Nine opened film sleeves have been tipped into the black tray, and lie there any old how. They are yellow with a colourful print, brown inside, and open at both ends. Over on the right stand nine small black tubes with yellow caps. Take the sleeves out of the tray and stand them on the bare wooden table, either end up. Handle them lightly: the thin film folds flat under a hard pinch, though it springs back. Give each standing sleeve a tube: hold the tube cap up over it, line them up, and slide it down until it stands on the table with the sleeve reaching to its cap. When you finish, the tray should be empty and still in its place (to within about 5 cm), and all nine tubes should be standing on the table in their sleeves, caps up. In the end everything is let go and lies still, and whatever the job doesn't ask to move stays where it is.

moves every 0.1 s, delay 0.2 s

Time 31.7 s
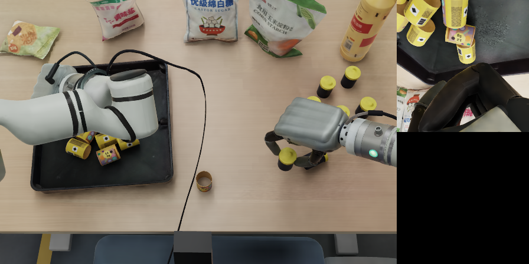C567 R526691317475591466413494549029e584588296 L433692356532581548409513539045e422620299

R466495497500497500500
R469496497500497500500
R472497497499498501500
R477498498500497501500
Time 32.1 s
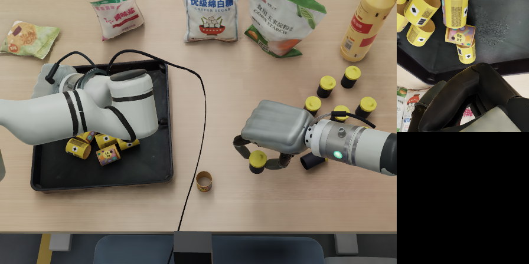C567 R512690315476591465411494545029e580588299 L433692356532581548409513539045e422620299

R480498497500497501500
R484499498500497500500
R486499499500497500500
R488499499500497500500
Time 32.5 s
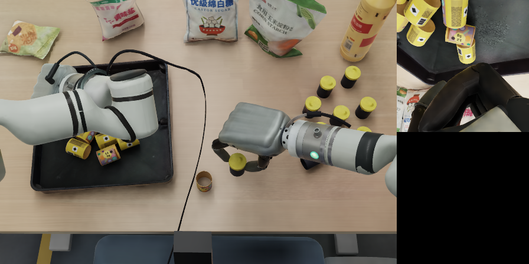C567 R506690314477590464409494542028e577589301 L433692356532581548409513539045e422620299

R489499500500497500500
R494499501
R494499501500498501500
R493500500
